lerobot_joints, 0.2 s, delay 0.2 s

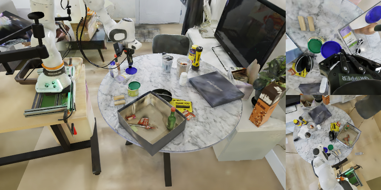R joints -1 14 6 -139 -5 155 9, 485 42 143, -1 -1 -100, 1 100 -1, 3. Camera 307 -1080 907, 17 71 -68, 97 -24 -1
{"j1.pos": -1.4, "j2.pos": 14.2, "j3.pos": 5.9, "j4.pos": -139.2, "j5.pos": -5.1, "j6.pos": 155.4, "j7.pos": 8.9, "grip.pos": 3}

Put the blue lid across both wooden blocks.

{"j1.pos": -6.9, "j2.pos": 7.3, "j3.pos": 5.4, "j4.pos": -150.0, "j5.pos": -1.6, "j6.pos": 160.1, "j7.pos": -1.2, "grip.pos": 0}
